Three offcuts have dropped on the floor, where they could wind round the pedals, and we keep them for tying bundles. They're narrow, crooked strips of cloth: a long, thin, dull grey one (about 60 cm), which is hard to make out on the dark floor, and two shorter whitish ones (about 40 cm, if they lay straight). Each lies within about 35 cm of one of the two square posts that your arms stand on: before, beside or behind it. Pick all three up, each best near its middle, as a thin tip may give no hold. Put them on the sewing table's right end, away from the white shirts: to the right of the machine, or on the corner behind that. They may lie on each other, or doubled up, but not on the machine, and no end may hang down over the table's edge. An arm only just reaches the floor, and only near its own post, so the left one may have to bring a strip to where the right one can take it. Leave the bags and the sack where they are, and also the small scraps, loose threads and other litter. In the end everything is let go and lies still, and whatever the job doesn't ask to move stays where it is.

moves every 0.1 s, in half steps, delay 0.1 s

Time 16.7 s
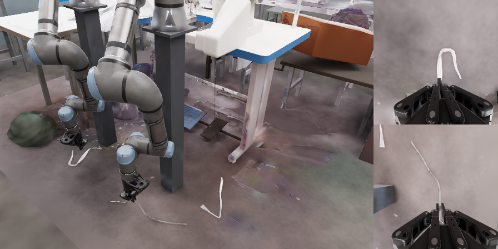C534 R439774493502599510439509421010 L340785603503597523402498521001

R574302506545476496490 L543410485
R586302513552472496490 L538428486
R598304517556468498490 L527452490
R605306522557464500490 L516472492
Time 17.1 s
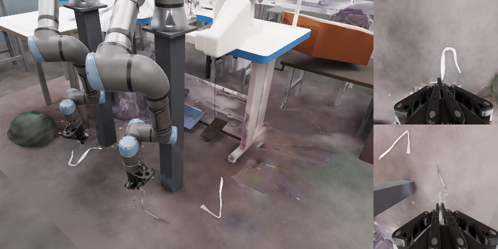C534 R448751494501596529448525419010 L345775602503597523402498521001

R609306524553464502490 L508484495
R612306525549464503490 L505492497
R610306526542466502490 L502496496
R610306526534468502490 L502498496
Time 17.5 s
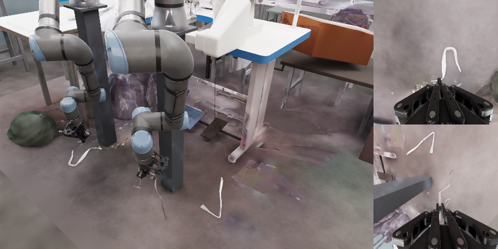C534 R462729497495587549460543419010 L346773601503597523402498521001

R608308527529472501490
R607308528523474500490
R608308530520474497490
R607308532517476497490
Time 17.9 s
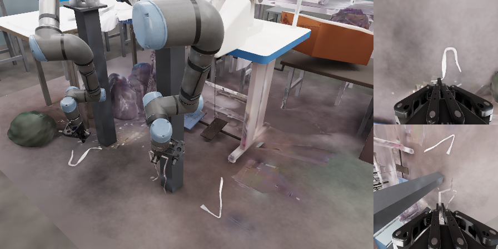C534 R475706500488581558469552420010 L347773601503597522402498521001

R605312533513476494490
R603316533513476494490
R586346529510480494490
R570374525508484495490
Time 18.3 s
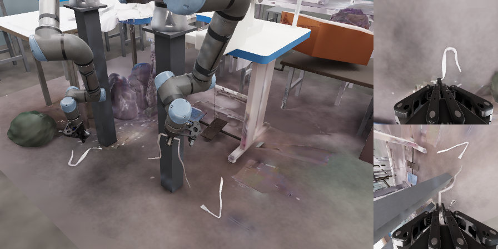C534 R487684503484578561479558421010 L347773601503597522402498521001

R548416517505490497490
R531448512503494498490
R518472506
R508486502
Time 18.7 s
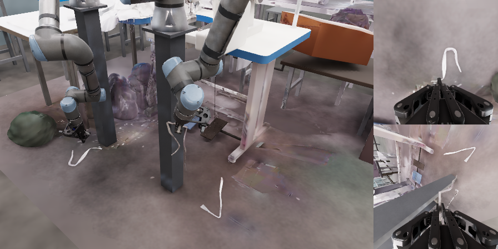C534 R493674506483577562483560422010 L347773601503597522402498521001

R504492500
R502496499
hold
hold
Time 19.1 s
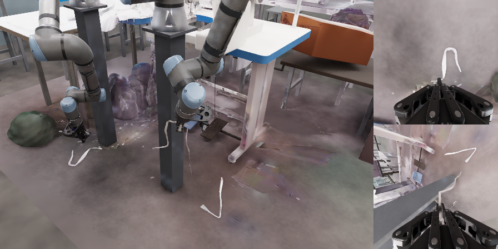C534 R493673506483576562483560422010 L347773601503597522402498521001

hold
hold
hold
hold
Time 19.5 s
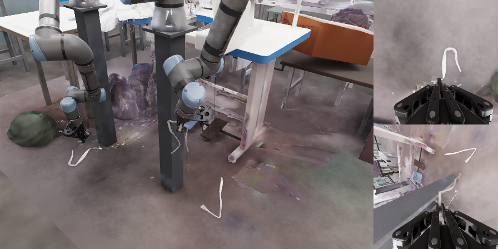C534 R493673506483576562483560422010 L347773601503597522402498521001

hold
hold
hold
hold
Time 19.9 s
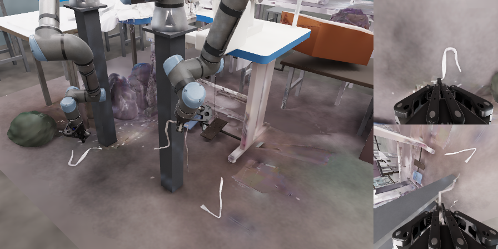C534 R493673506483576562483560422010 L347773601503597522402498521001

hold
hold
hold
hold
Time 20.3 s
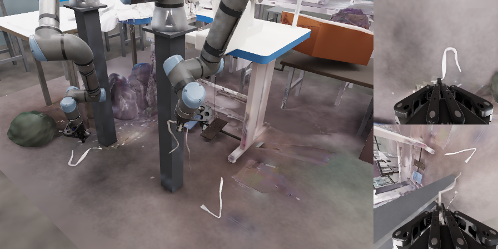C534 R493673506483577562483560422010 L347773601503597522402498521001

hold
hold
hold
hold
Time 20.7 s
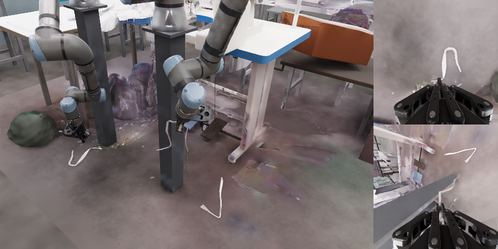C534 R493673506483576562483560422010 L347773601503597523402498521001

hold
hold
hold
hold
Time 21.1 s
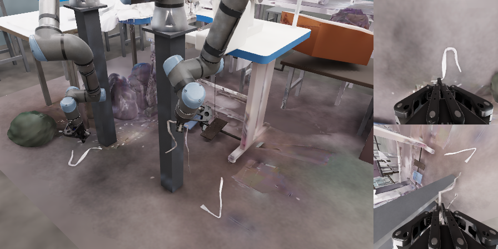C534 R493673506483576562483560422010 L347773601503597523402498521001

hold
hold
hold
hold
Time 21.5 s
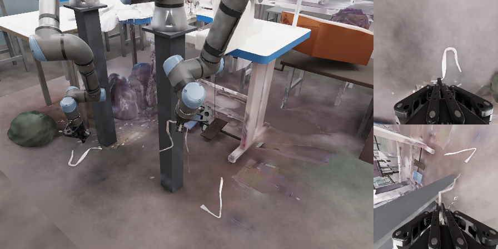C534 R493673506483576562483560422010 L347773601503597522402498521001

hold
hold
hold
hold
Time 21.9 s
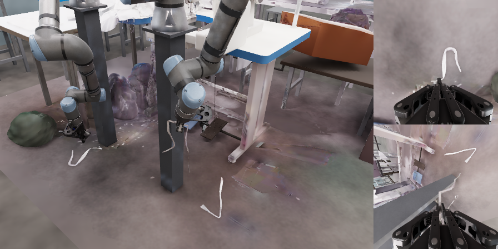C534 R493673506483576562483560422010 L347773601503597522402498521001

hold
hold
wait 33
R509486504500498500490 L496510498499500498540
R516472507502496499490 L491520494497500499540
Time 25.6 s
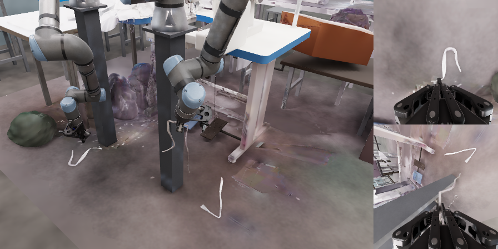C534 R493673506483576562483560422010 L347773601503597522402498521001

R537436515503490498490 L483546487497502499540
R554404523508486497490 L475568483496502500540
R573370535510480496490 L463594474491504501540
R587344542512476497490 L453612470488504500529
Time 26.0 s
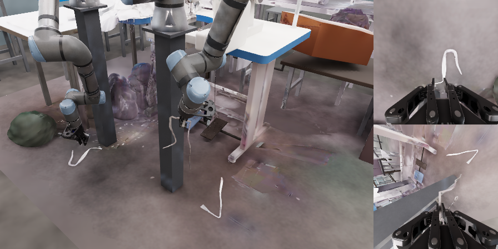C534 R498665507481575563487561422010 L344779599503598521402499522041

R597328550512472497490 L450622472482504502516
R602320554513470499490 L449624478478504502516
R604316560513470499490 L458614486480502503508
R605314562512470497490 L470602493483502503500
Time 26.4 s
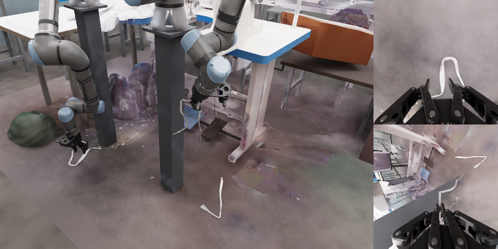C534 R510644513474572564497566425010 L339793595503599513403500524057

R607314566511470498490 L480584498489502502500
R607314566510470496490 L487568501494502501500
R608314567507472496490 L492550503
R609316569505474492490 L495534503
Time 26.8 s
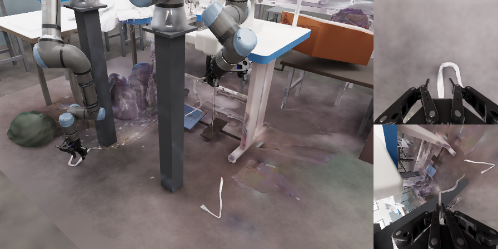C534 R523622520467570563507569428010 L336803595502600509403500524057

R609316569502474492490 L498522504
R612316570500476488490 L499514503
R608316572499476487490 L499508503
R606316573499478487490 L499506503
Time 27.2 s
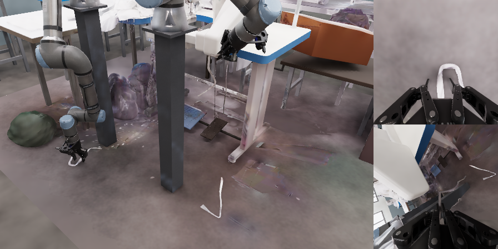C534 R537600528463571560517569429010 L336806595502600508403500525057

R603314575498478485490
R600312577498478485490
R597312581498476482490
R594312583498474482490
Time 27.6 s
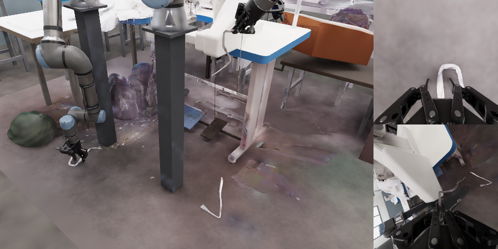C534 R549578537462574556528567431010 L336806595502600509403500525057

R597316588499470484490
R599318591500468486490
R612334600502462487490
R621348608503458489490
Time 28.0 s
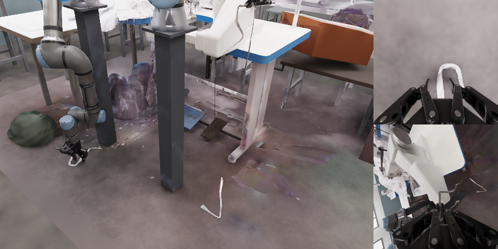C534 R561556548460576551541564435010 L336806595502600509403500525057

R629382625503456493490
R634410640502454496490
R624446661502460499490
R612470680503464501490
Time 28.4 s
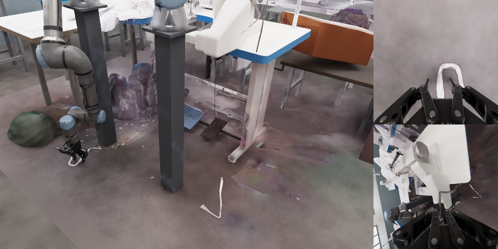C534 R577542563454577544554564445010 L336806595502600509403500525057

R586494696501474502490
R568510708501482502490
R561548700501490502490
R559582689
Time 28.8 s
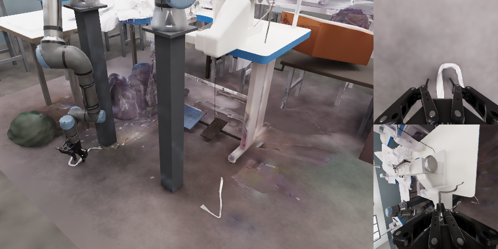C534 R587541586449577539559564451010 L336806595502600509403500525057

R563616673
R566638659
R570654647
R572664639
